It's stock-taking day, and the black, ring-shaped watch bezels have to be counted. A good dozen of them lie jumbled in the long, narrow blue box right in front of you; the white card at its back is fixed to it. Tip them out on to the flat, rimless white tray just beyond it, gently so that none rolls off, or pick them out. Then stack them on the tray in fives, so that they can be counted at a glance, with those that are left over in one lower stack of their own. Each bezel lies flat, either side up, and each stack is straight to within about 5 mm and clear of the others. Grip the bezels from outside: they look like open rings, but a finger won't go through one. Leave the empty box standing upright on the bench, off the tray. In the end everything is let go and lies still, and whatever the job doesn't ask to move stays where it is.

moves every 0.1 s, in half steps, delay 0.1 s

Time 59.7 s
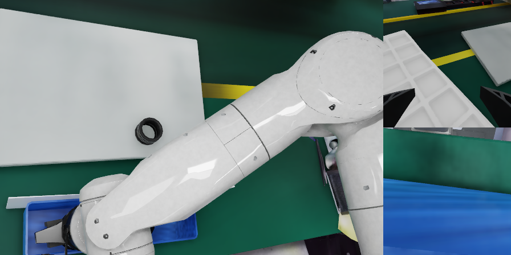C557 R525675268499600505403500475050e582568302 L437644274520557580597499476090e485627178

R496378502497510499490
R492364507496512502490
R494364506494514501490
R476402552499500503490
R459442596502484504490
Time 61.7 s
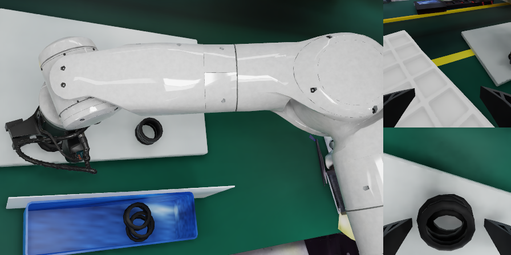C557 R509676310497600505411500454089e580572301 L437644274520557580597499476090e485627178

hold
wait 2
R503500496497518499500
R503500494495536498500
R506500490493564499500
R508500489493588499500
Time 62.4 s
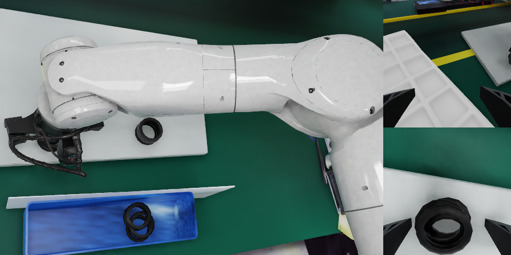C557 R510676308499600503402500481090e580574301 L437644274520557580597499476090e485627178

R505502493495594498500
R501500497497594499500
R499500498498592501500
R499500498498592501500
R500500500498570501500
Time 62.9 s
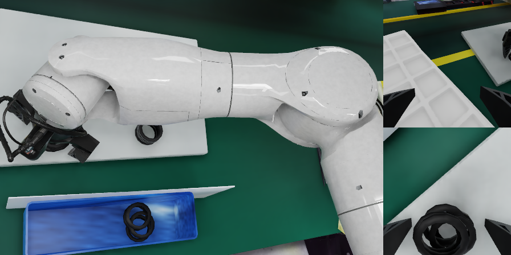C557 R511676307501600501424500565090e582580301 L437644274520557580597499476090e485627178

R497500499499548503500
R498502501501524502460
R499504498498506501460
R500502500500502500471
R500500500500500500490
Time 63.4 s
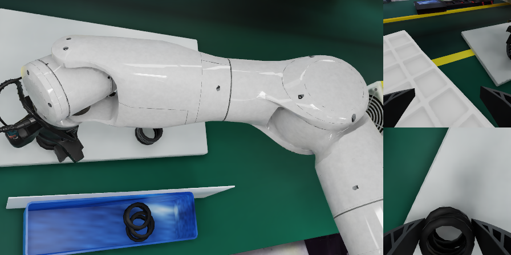C557 R510676307500600500439500580052e583584300 L437644274520557580597499476090e485627178

R500500500500500500495
R500500500500500500495
R500498500500500500539
R500498500500500500539
R500472500500500500526
